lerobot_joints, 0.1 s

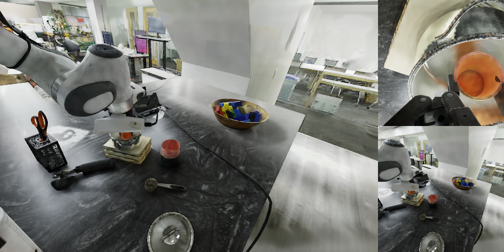R joints 1 11 11 -118 20 147 -49, 639 163 104, 27 28 -92, -69 72 2, 38. Camera 308 -288 474, 76 39 -52, 51 -86 9
{"j1.pos": 1.4, "j2.pos": 11.1, "j3.pos": 10.6, "j4.pos": -118.0, "j5.pos": 20.0, "j6.pos": 146.8, "j7.pos": -48.6, "grip.pos": 43}

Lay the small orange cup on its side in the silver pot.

{"j1.pos": 0.9, "j2.pos": 9.9, "j3.pos": 11.0, "j4.pos": -119.8, "j5.pos": 20.8, "j6.pos": 148.5, "j7.pos": -49.3, "grip.pos": 57}
